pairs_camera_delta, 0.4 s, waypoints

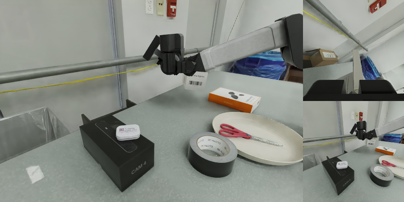R 131 -159 646, 20 -39 90, 55 -72 -43, 0. Camera 317, 0 -91 -42

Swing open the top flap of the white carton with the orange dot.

position x=+4 y=+61 z=+21 rotation rx=-1.8 ry=+4.9 rz=-1.2 grip=-1
